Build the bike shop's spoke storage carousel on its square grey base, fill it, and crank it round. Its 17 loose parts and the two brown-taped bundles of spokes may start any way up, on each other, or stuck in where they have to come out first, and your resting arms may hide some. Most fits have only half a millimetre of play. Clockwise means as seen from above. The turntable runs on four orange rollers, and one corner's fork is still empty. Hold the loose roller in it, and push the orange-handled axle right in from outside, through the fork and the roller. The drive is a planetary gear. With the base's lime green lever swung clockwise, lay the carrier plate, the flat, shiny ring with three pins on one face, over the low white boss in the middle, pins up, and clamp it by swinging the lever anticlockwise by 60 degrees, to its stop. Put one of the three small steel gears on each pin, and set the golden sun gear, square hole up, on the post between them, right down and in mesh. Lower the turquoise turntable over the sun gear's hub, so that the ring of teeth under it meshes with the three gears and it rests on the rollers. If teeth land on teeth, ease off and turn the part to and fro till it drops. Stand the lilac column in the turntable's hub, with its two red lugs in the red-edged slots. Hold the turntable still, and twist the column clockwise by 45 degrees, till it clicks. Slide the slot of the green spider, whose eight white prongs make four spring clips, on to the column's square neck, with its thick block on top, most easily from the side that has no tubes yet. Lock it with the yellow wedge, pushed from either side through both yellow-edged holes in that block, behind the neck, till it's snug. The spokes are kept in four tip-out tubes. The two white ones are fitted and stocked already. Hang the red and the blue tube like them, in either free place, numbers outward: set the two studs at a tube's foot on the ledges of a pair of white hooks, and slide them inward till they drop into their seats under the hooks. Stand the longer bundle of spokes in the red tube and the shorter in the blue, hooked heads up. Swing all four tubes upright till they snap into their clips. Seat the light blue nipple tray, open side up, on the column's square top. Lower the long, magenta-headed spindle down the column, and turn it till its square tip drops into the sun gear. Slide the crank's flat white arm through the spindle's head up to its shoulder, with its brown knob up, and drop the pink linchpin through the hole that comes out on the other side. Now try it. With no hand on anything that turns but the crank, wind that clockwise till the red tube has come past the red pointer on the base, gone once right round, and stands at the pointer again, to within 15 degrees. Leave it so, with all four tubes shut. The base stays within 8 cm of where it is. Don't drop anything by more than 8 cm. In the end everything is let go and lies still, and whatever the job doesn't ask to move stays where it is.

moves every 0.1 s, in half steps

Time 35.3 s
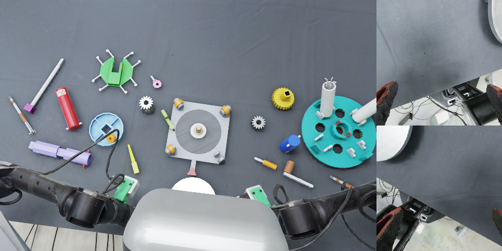C575 R542733247476597496593524529083 L463737254524597499590477463083

L504502503502504500500
L519504508505512495500
L535508520511522493500
L554512530517534488500
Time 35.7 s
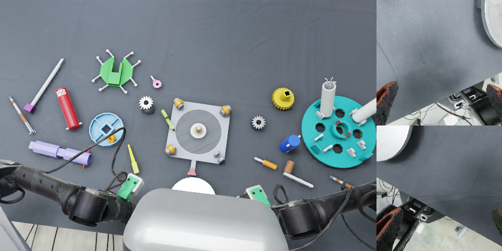C575 R542733247476597496593524529083 L466738258526596503585478452083

L569514534520542485500
L577514537524546485500
L583512538526550485500
L587510536529550486500
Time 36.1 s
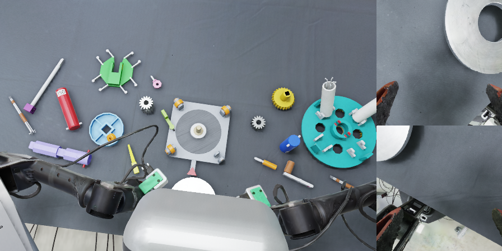C575 R542733247476597496593524529083 L479741266536593510561485423083

L585506534529546488500
L582504526527542489500
L571502522523536489500
L556502515517528492500
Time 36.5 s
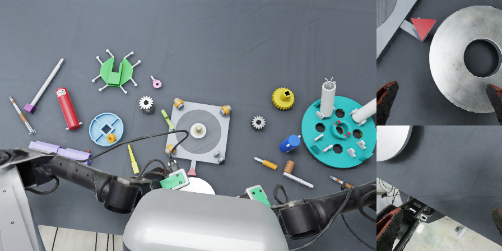C575 R542733247476597496593524529083 L492741272545588516536498407083

L537502508511516495500
L520500500504506498500
L511502495
L508500497
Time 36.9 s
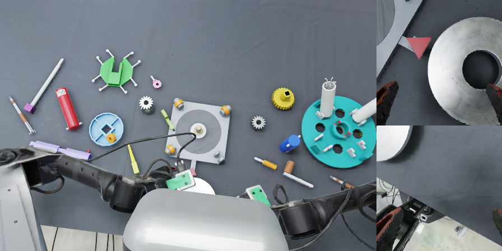C575 R542733247476597496593524529083 L495741273547587517532501405083

L506500497
L506500497
L506500497
L504500498
hold
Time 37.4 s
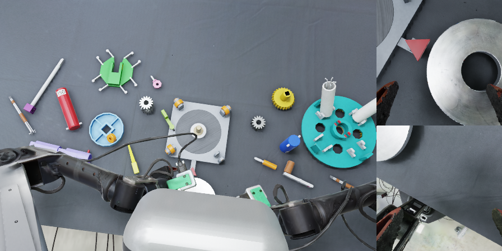C575 R542733247476597496593524529083 L496741273547587517532501405083

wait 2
L504508500500500500482
L508514501500500498482
L508516499500500498489
L508514501
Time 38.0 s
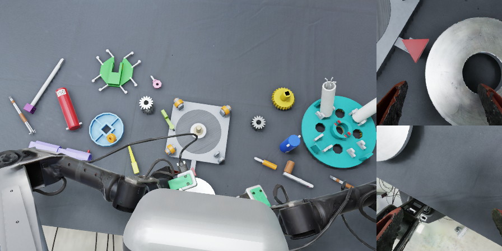C575 R542733247476597496593524529083 L497744273547587516532500405066

L508512501
L508510501
L506508501
L506508501
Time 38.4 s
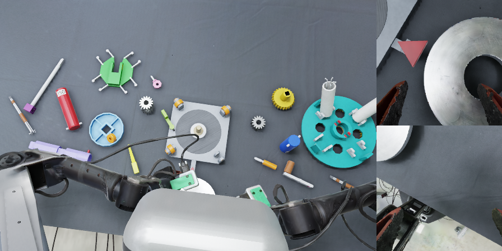C575 R542733247476597496593524529083 L498746273547587516532500405066

L506508501
L506508501
L506508501
L506508501
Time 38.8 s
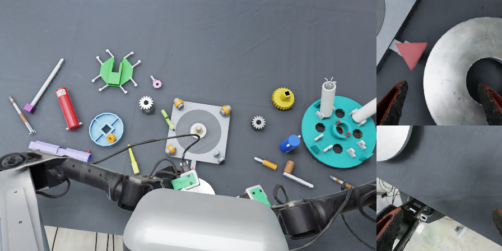C575 R542733247476597496593524529083 L498747274547587516532500405066

L506508499
L508508499
L508508501
L508508501500502498500
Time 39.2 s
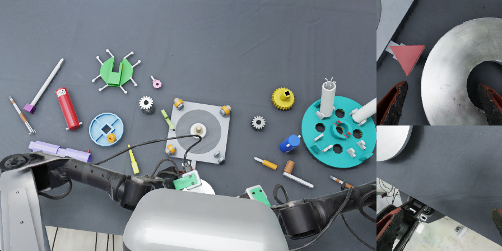C575 R542733247476597496593524529083 L500749274547587516532500405066

L504506502
hold
hold
hold
hold
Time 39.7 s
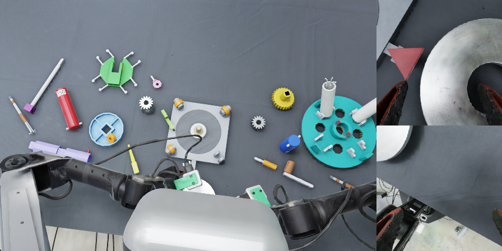C575 R542733247476597496593524529083 L500749274548587516531500405066

L500500500500500500464
L500500500500500500464
L500500500500500500477
L500500500500500500485
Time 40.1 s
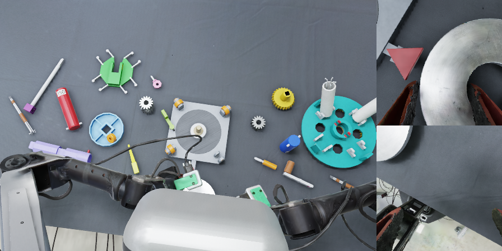C575 R542733247476597496593524529083 L500749274548587516531500405045

L500500500500500500485
L500500500500500500485
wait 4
R500500500500500500460 L500488502
R500500500500500500460 L498476502498498498490
R500500500500500500463 L500468504
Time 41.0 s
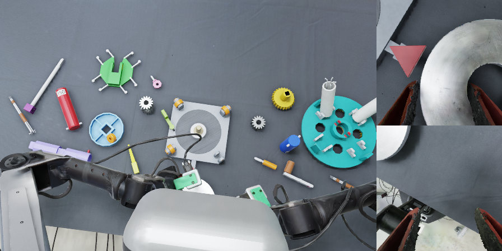C575 R542733247476597496593524529044 L499749274547587515533499405045

R500500500500500500482 L504458503498500496490
R500500500500500500493 L506458501
L507460507491498495490
L505464511483494496490
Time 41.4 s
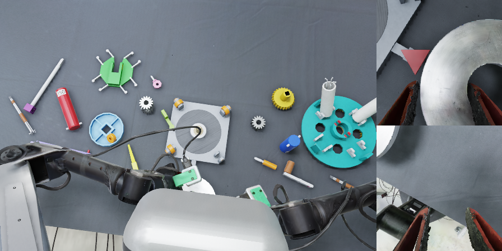C575 R542733247476597496593524529032 L499744274547588512534495406045

L507462521481492494490
L505468524489492495490
L503472524485490496490
L504472520479490494490
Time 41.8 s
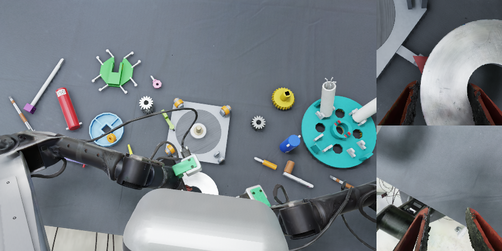C575 R542733247476597496593524529032 L500739277549587502540480411045

L505472522483490494490
L503472526483490494490
L503472522477490495490
L503472522481490494490
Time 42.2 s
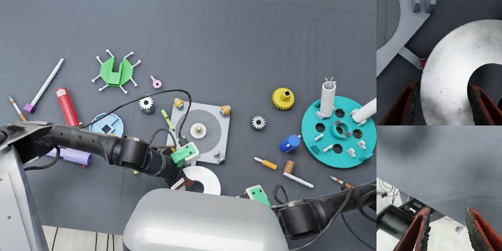C575 R542733247476597496593524529032 L500735280551586493546466418045

L503470524483490494490
L503470522479488494490
L504472520481490496490
L505472524483490494490
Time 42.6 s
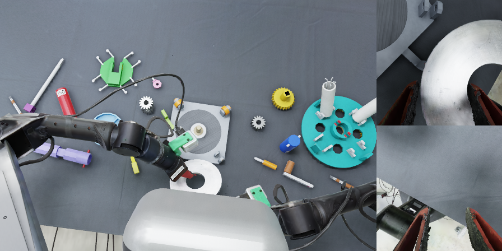C575 R542733247476597496593524529032 L500732284553583485550455426045

L505470522479488492490
L504472520481490494490
L503472522481490496490
L505468522477488495490
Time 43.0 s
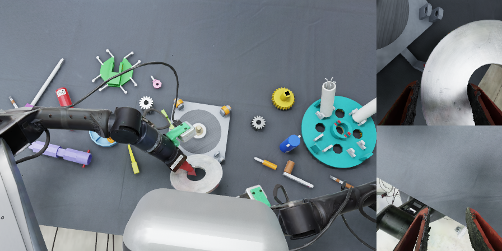C575 R542733247476597496593524529032 L500728286556579476554443437045

L507470521481490494490
R497494510502502504500 L504476520487492495490
R494488521505504509500 L506478513489492495490
R495484529507506511500 L505478509489494495490
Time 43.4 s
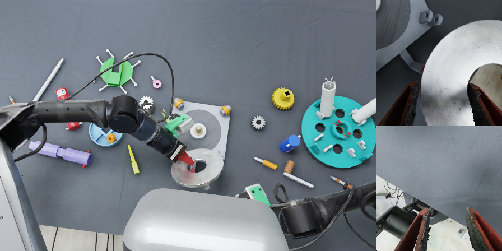C575 R541732249472596498592528529032 L501726289559576472556437446045

R500486534509506509500 L505478511489494495490
R498486534509506511500 L505478511489494495490
R498486532507506509500 L505478511489494495490
R502486530507506509500 L505478511490494497490
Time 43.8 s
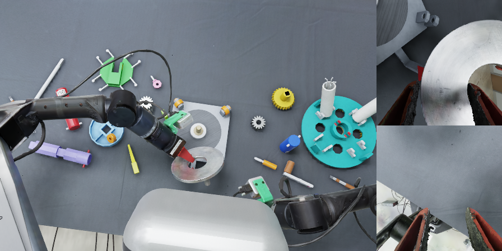C575 R539730253465594503590533527032 L501724290560573468556433452045

R498486532507506511500 L506478513490492497490
R500486532509508511500 L506478513489494495490
R500486534509508509500 L505478511489494495490
R500484530507506509500 L505478511489492495490
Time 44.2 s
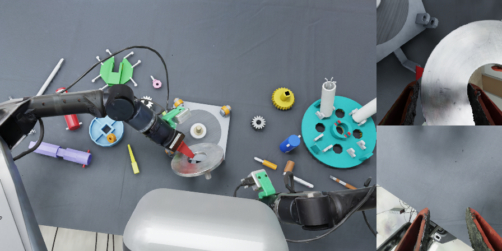C575 R538726259457590509588539526032 L500722292562570465558429460045

R498484531507506509500 L505476511489494495490
R500486532507506509500 L505476511489494495490
R498486532507506511500 L506478513490494497490
R500486534509506511500 L505478511490494497490
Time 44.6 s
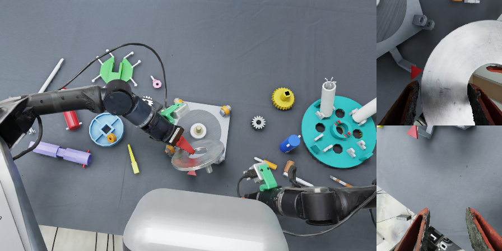C575 R536724264451586514586545525032 L501720294565567463558425468045

R500484532509508509500 L505478511490494497490
R500484532507508509500 L505476509489494495490
R498486531507506509500 L505476507489496495490
R500486532507506509500 L505476509490496497490
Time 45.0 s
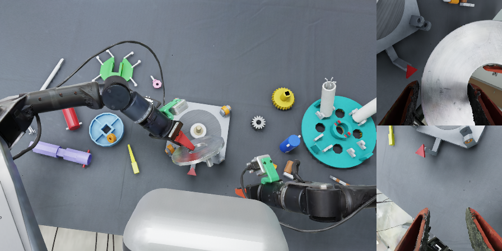C575 R535721269446582519583550524032 L500719296567563461558423475045

R498486531507506511500 L505478511490494497490
R498484532509506511500 L507476509490494497490
R500486532507506511500 L509476507487496495490
R500484532507508511500 L509476509487496495490
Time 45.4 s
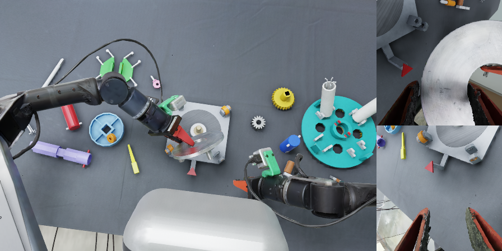C575 R534718274440576525580556524032 L500717298569559459558420483045

R500486530507508509500 L507476509490496497490
R497486529507506509500 L507476507490496497490
R498486531507506509500 L509474507489496495490
R500484532507506511500 L509476507489496495490
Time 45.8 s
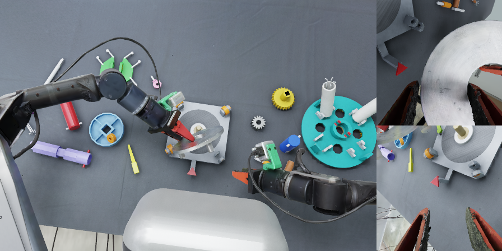C575 R533715279436571530577560524032 L501715299571556457558419490045

R498484532507506511500 L507476507490496497490
R500486532507508511500 L507476507488496497490
R497486529507506509500 L507476507488496497490
R499486526505506509500 L509474509489496495490
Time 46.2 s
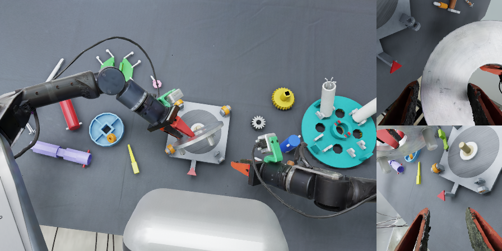C575 R531712284432564535573564524032 L501713301573552456557418498045

R497486529507506511500 L509474507489496495490
R498486531507506511500 L507474507489494495490
R497486529507506509500 L507476507488496497490
R497486529507506509500 L507474509488496497490
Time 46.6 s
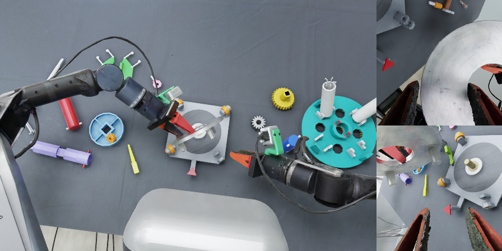C575 R530709290428556541568569525032 L501711302576548455556417506045

R497486527505504511500 L507476509490496497490
R495488527505504511500 L507474507489496495490
R495488527507506511500 L507474507487496495490
R493488527507506511500 L507474507487496495490
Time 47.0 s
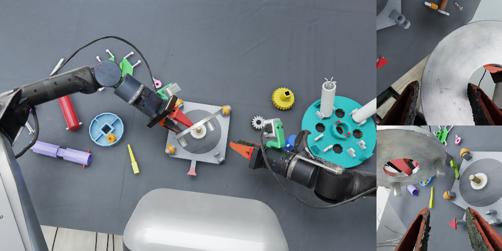C575 R530705296426548547564573525032 L501709304578543455554417514045

R493488525505504511500 L507474507488496497490
R491488525505504511500 L507476505488496497490
R491488523505504509500 L509476507487496495490
R491488521505502509500 L509474505487496495490
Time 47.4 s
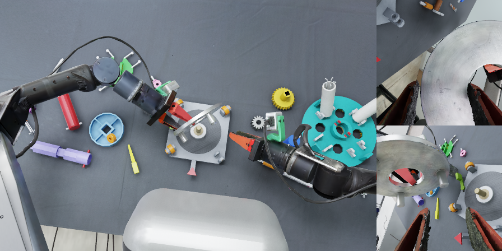C575 R529703300425542551560576526032 L501708306580540455553418521045

R491488521505502509500 L507476505488496497490
R491490521505504509500 L506478503490498497490
R490492519505502507500 L507478505489498495490
R490492515505500507500 L506478503489498495490
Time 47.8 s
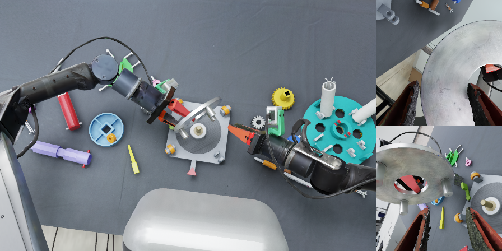C575 R528701305424535554556578528032 L501706308582536455551419528045

R492492515505502507500 L506478503492498497490
R494494513503502506500 L506480501492498497490
R493496509503500506500 L506478501492498497490
R493496509503500506500 L506480501494498497490
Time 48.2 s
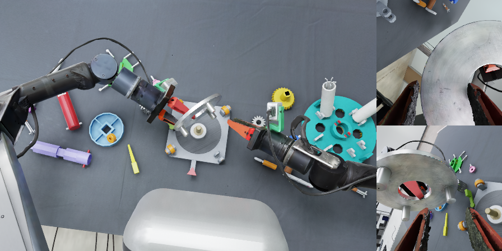C575 R527699308423530556552580529032 L501705308583534455550420533045

R493498509 L506480503492498497490
R493498509502502504500 L504478503490498497490
R491496509 L505478505492498497490
R493498507 L506478501491498495490
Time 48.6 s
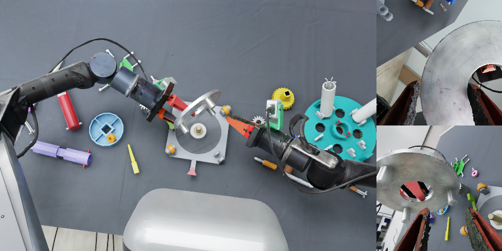C575 R526698309423528557551581530032 L501704310584532456549421537045

R493498507500500504500 L506478501491498495490
R495498507 L506478503492498497490
R495498507502500504500 L505478505492498497490
R493498507 L506478503492498497490
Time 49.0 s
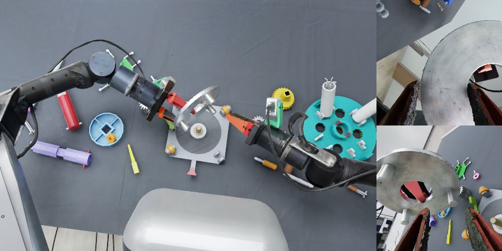C575 R526697311423526558549582530032 L501703311585529456547423542045

R493500507502500502500 L506478503492500497490
R493498505 L506478501494500497490
R492500503 L506478501494500497490
R493502505 L506478501494498497490
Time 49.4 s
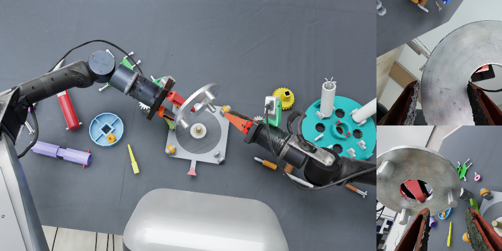C575 R525697312423525558549582531032 L502702311586527456547424545045

R491502505 L506480501494498497490
R492502503 L506482501
R494500503 L504484502
L504482500
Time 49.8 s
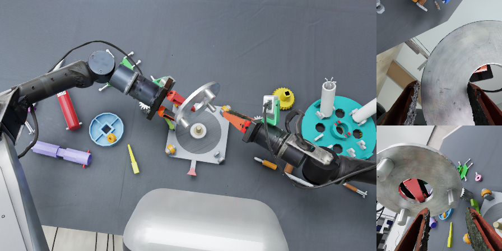C575 R524697312422524558549582531032 L502702311586526457546425547045

L504482500
L504482500
L504486502
L504490502
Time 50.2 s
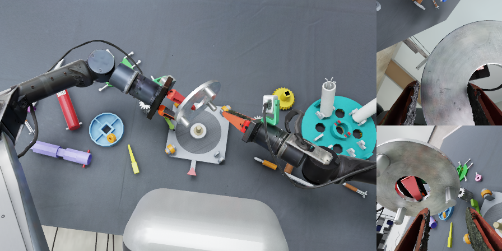C575 R524697312422524558549582531032 L502700312587525457545425548045

L502494500
hold
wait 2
R493506505
R485512510
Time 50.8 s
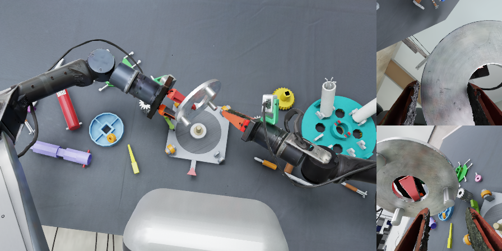C575 R523698313423524558549582531032 L502699312587525457545425548045

R481512510
R481512508500500502500
R485512508
R485512506
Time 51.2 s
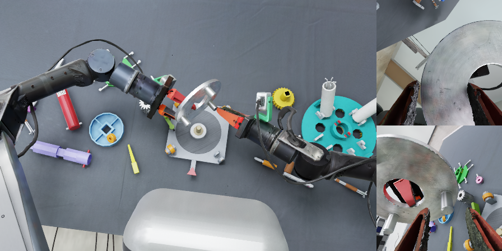C575 R521700315423524559548582531032 L502699312587525457545425548045

R490508503
R490506503
R491504505
R489504505
